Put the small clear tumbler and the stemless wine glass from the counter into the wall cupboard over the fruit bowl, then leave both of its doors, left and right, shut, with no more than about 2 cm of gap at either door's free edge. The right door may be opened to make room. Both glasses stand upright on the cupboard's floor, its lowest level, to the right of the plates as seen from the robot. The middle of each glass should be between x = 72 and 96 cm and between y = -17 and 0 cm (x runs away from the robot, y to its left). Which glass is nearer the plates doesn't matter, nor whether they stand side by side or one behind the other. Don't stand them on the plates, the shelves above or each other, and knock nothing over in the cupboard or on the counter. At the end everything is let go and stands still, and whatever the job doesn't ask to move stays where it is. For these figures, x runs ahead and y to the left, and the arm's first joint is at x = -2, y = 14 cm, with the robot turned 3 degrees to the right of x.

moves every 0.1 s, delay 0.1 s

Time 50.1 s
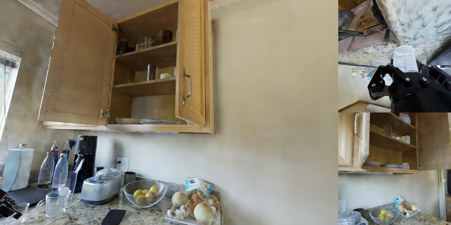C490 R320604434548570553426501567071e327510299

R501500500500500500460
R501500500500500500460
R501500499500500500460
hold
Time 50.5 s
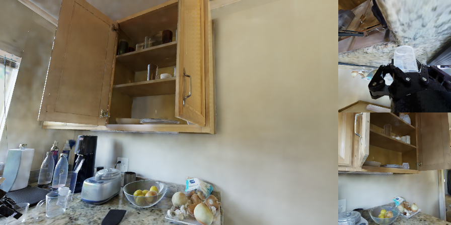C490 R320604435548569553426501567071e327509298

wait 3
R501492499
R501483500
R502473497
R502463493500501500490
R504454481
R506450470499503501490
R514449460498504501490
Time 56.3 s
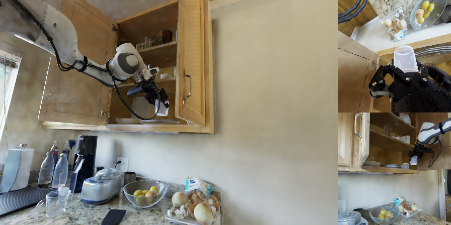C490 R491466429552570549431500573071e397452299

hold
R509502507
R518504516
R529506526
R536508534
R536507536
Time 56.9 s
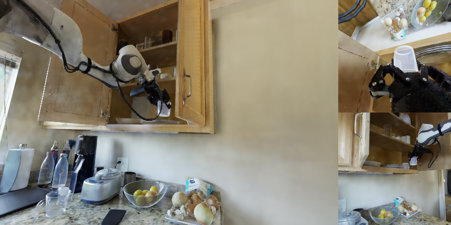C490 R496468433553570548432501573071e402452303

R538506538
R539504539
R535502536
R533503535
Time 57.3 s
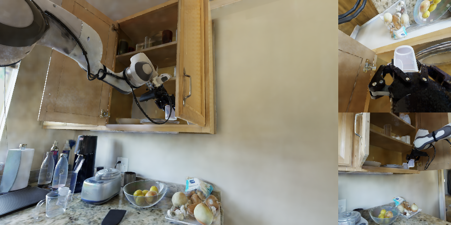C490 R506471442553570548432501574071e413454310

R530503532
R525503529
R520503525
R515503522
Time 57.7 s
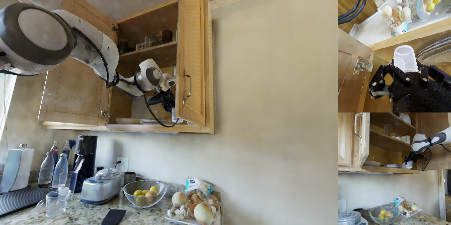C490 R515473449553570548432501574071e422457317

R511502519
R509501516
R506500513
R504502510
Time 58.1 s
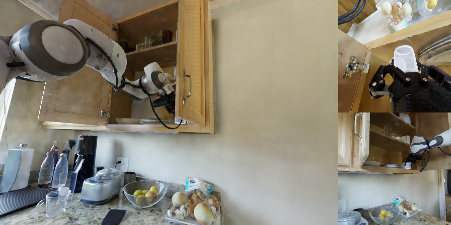C490 R518475453553570548432500574071e427460320

R503503508
R502505507
R502506506
R501503506
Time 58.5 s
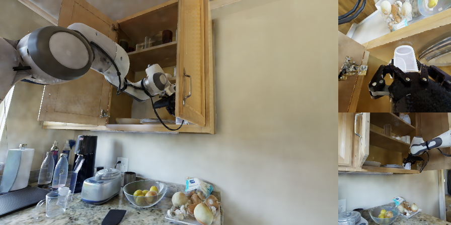C490 R520476454552570548432500574071e429461322

R500501505
R499501504
R499501504
R499501504
R499501504
R499501504
R500501504
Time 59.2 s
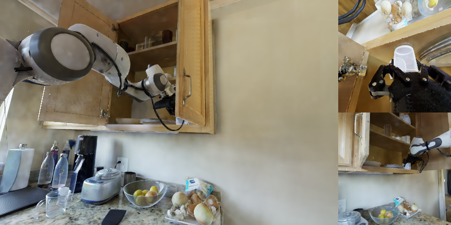C490 R520476455553570548432500573071e429461322

R500501503
hold
hold
hold
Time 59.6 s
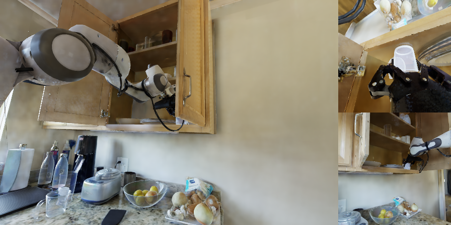C490 R520476456553569549432500573071e429461322

hold
R500501500500500500517
R500501500500500500517
R500501499500500500517
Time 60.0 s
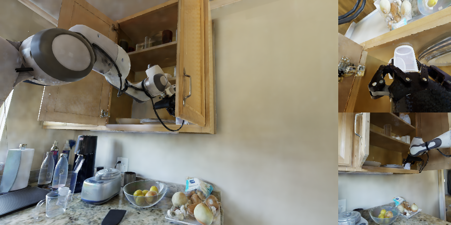C490 R520477456552569549432500573077e429461322

R500500499500500500511
R500498499
R500497498
R500498498
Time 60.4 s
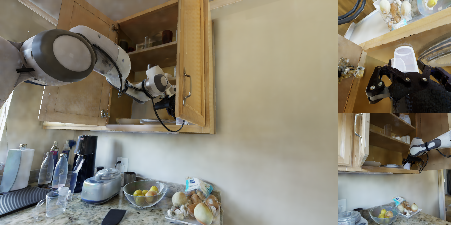C490 R520477456552569549432499573088e429461322

R500498498
R500498498
R500498498
R500498498
R499499498
R494497493
R488496487
R479493479
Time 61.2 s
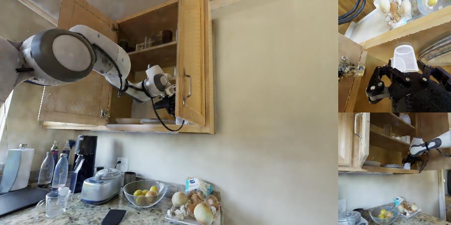C490 R519475456553569550432500573088e428460321

R471493472
R465493465
R461493460
R468498464
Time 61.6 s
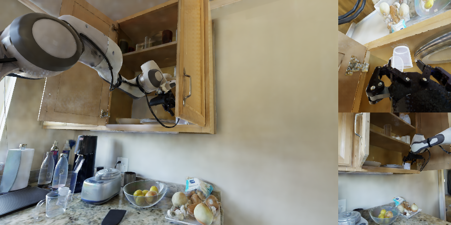C490 R511471450553569550432498574088e421457316

R468500463
R468502463
R468503464
R476504471
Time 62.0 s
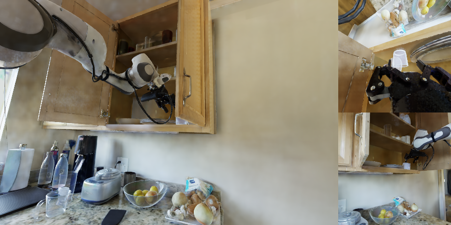C490 R502468441553569550433498574088e411454309

R478504474
R481505477
R482505480
R484505483
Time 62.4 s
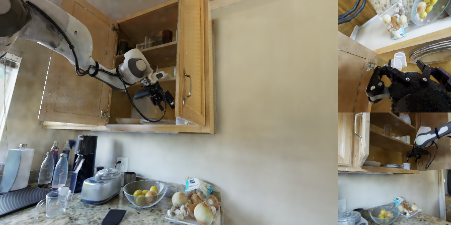C490 R497467435553569549433499574088e403452303

R485504486
R487505489
R488505490
R488505491
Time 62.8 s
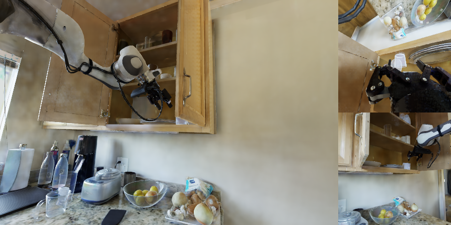C490 R494467431554569549433499575088e399452300

R489505492
R489505493
R491506495
R493506497
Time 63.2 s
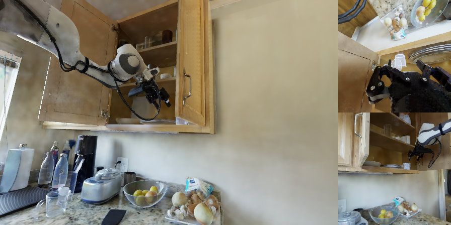C490 R492466429554569549433499575088e397452299

R495506498
R496506499
R496506500
R496506500
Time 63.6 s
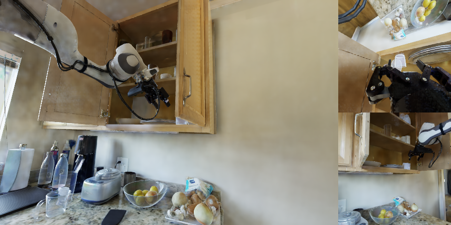C490 R492466429554569549433499574088e396452298

R496505500
R498503500
hold
hold
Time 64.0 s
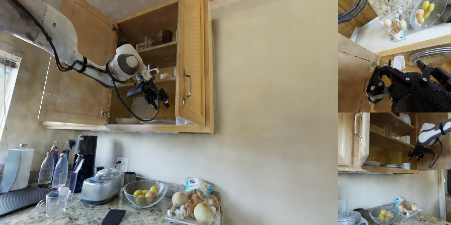C490 R491468429552570549432500573088e396452298

hold
hold
hold
R499497487501499499460
R498493474501497499460
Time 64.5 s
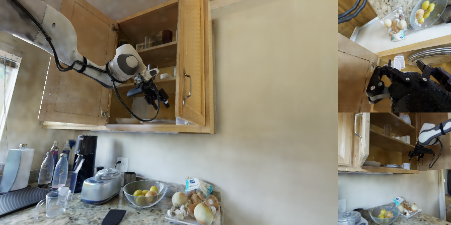C490 R491468428552569550431500573085e395452296

R497490460502496498460
R495488451502496497460
R493489448503495497460
R492494462502496498460
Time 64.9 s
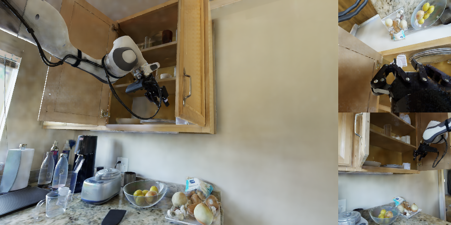C490 R491464417551567554428499570047e390453290

R492496462502496498460
R492496462502496498462
R493494458502495497472
R494495466502496498481
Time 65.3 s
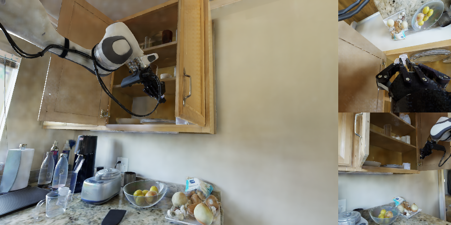C490 R490461405550565557425499567010e384455281

R493494464502495498491
R493494463502495498500
R493493458502494497500
R493494466502495498500
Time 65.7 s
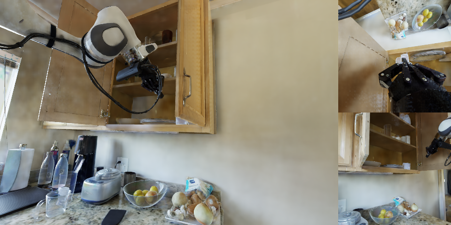C490 R490458393549562562423498563000e380458272

R492494465502495498500
R491494463501495498500
R491493459501494498500
R491495467500495499500
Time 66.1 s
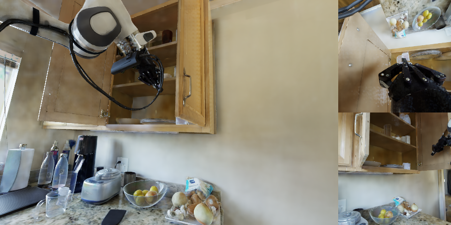C490 R489455382548558566420499560000e377462263

R490494465501495499500
R490494463501494499500
R490493459501494499500
R491494466500495499500
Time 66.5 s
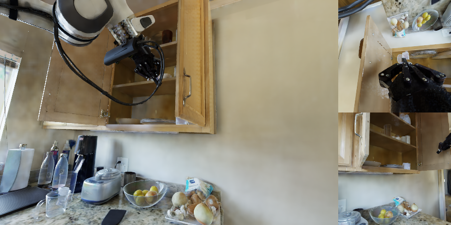C490 R488453370546555569417499556000e375467256

R490493465500494499500
R490492464500494499500
R491491459501494498500
R493493467501495499500
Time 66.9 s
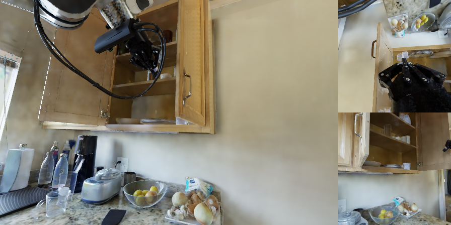C490 R487450359544553573415499552000e373472249

R496492466501494499500
R499491465501492499500
R503489464500491498500
R513485466501490498500
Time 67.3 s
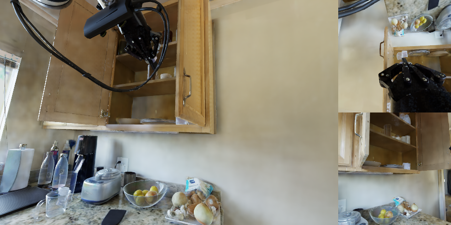C490 R488448347541550577412499547000e374477243

R522482469501488499500
R528481473500488499500
R535481478500487499500
R540480483499487499500
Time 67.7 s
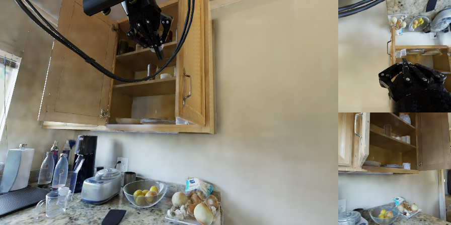C490 R494445337532546583407499537000e382478237

R543479486499487499500
R546479497498488499500
R548479507498489499500
R536482510497493499500
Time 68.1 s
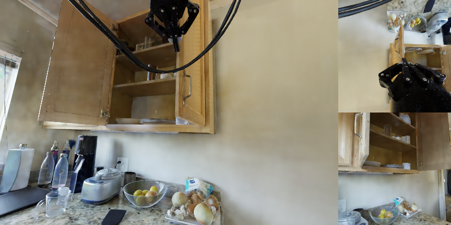C490 R507442334522543588403499524000e396476236

R528485523496496499500
R522488532495499499500
R516489527495500499500
R509491528496501499500
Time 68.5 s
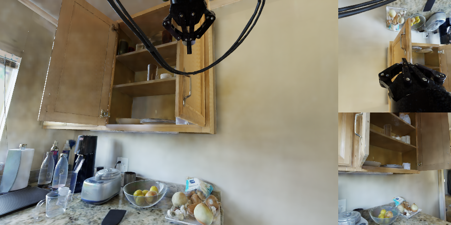C490 R513441341517543589402499519000e406472239

R504490527497502499500
R491491525498502499500
R479490523498502499500
R468492524499503499500
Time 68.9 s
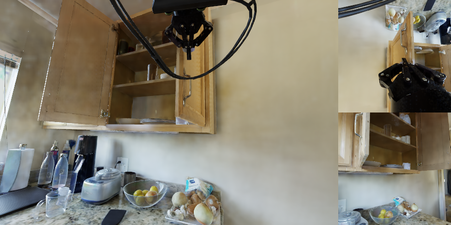C490 R512440349516544588402500518000e406470242

R460494524500505500500
R463496519500505500500
R462498519500505500500
R463499520501505500500
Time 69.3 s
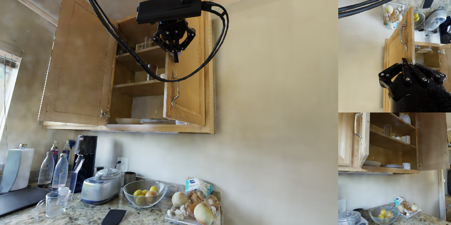C490 R501439356518543588402501520000e401470241

R460499524502505500500
R469499519501505501500
R470500521501505501500
R471499524501505501500
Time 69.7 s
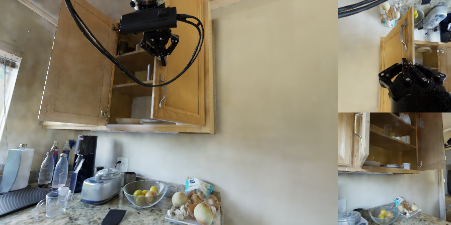C490 R491439363520541589402501521000e396471240

R467499529502505500500
R474499524501505500500
R474500526501505500500
R475499529501505500500
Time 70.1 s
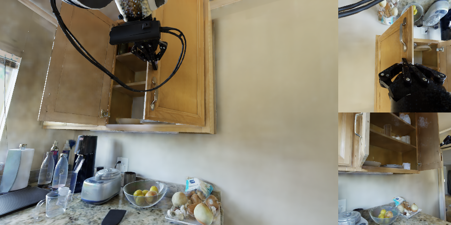C490 R483439371521539590403501523000e393472241

R473499534501505500500
R479499528500505501500
R481499531500505501500
R484498535501506500500
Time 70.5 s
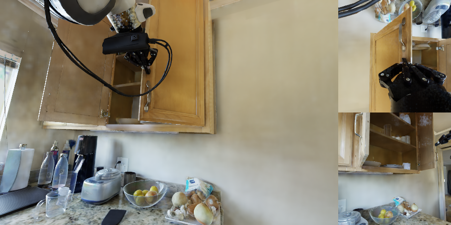C490 R475439379522537590403500524000e391471242

R483498542501506500500
R488499536500505500500
R489500539500505500500
R491498542501505500500
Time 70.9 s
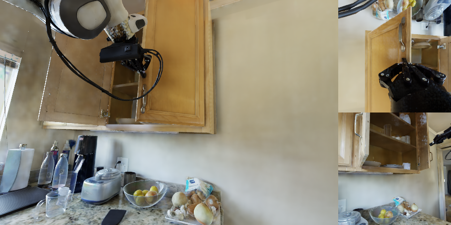C490 R469439389525535590403501526000e390468246

R490498547501506500500
R493498539500505501500
R495498542500505501500
R497496545501505500500
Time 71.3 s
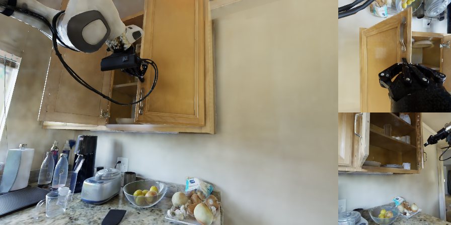C490 R466440400527534590404500528000e391465251

R497494550502505500500
R498494543501504500500
R501494547501504500500
R503493549501504500500
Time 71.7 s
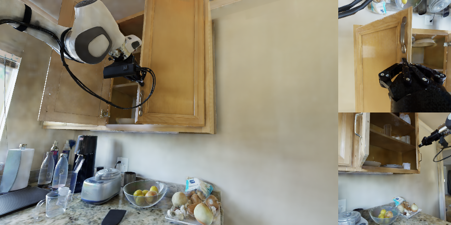C490 R464441411529532590405501531000e392461258

R503492555502504500500
R503492547501504501500
R505493550501504501500
R506492552502504500500
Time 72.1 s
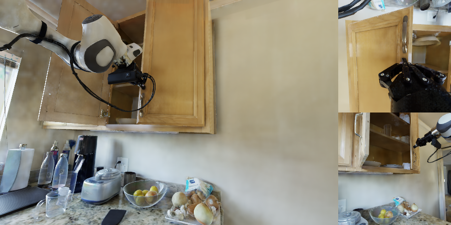C490 R464441422531530590405501533000e393457268

R507492555502504500500
R506493545501503500500
R507493544501503500500
R508492541501503500500
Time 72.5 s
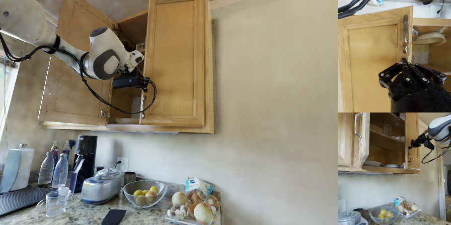C490 R465440433533528590406500534000e395454277

R507492539502503499500
R506493535501503499500
R506494532
R506494528
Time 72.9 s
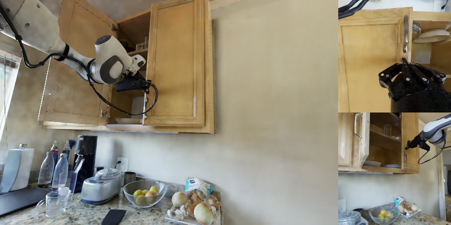C490 R466440441535527590407501536000e397453284

R505493525501502500500
R505494522
R504495521
R504495520
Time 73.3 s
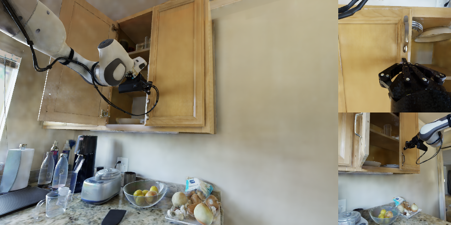C490 R467440445536526590407501537000e398452288

R504495519
R505495519
R504495517
R503495515
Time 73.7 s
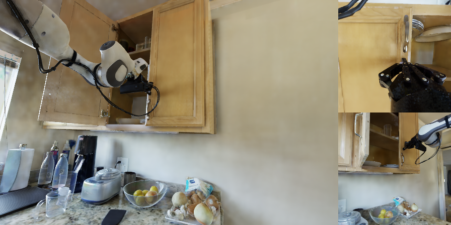C490 R468440447536526590407501537000e399452290

R502495513
R501495511
R500496511
R500497510
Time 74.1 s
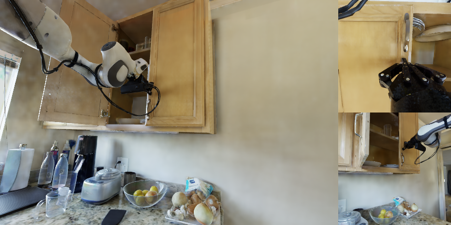C490 R468439448536526589407501537000e399452291

R501499507
R501499504
hold
R500500500
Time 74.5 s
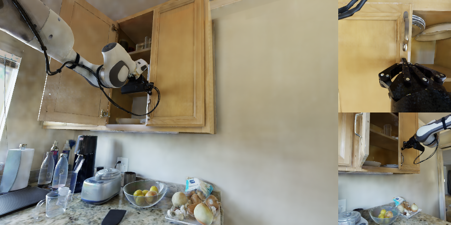C490 R468439450537526589407500538000e399452293

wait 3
R487500496
R474500491
R461500487500501500500
R452501480
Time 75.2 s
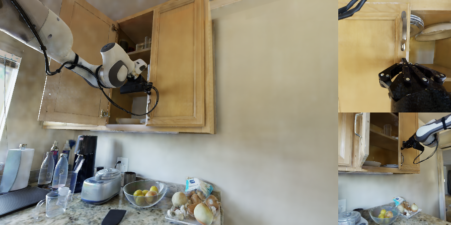C490 R464437451536525590407500538000e397452292

R450504474
R451507469499503500500
R452510467498503500500
R453511466497504500500
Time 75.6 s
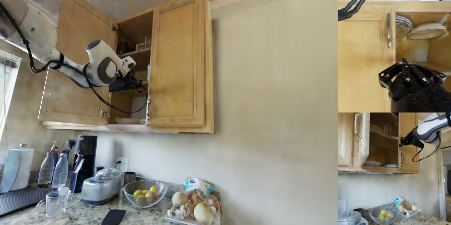C490 R449435448536524590407499538000e390453288

R467512471497503500500
R467511471497504500500
R467511471498504499500
R461511471498504499500
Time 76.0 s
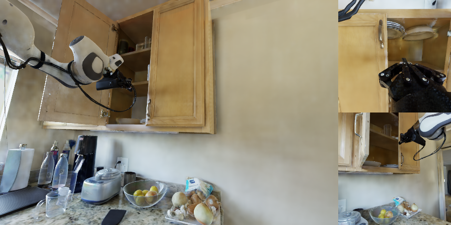C490 R437436443537524590408499539000e382456282

R470511474498503499500
R469510472498504500500
R468510471498504500500
R463509471498504500500
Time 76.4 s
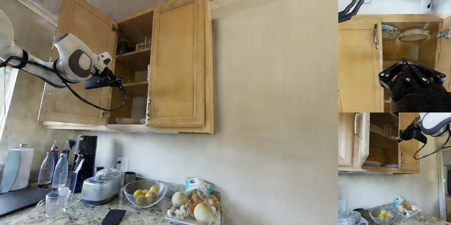C490 R426436440538525589408499539000e375459277

R471509474498504499500
R470508473498504499500
R469508472498505499500
R464508472499505500500
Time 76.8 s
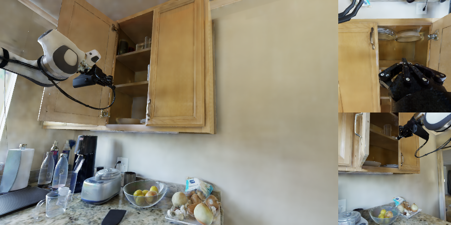C490 R414436436539525589408500540000e368463273

R473508475499504500500
R472508474499504499500
R471508474499504499500
R466507473499504500500
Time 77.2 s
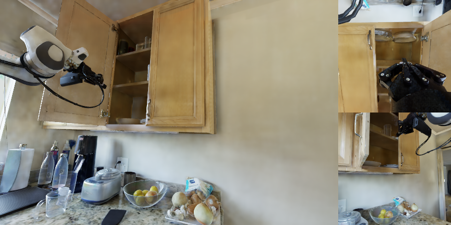C490 R403437432540526588409500541000e363467269

R474507476499504500500
R472506475500504500500
R470505475500504500500
R465504474500504500500
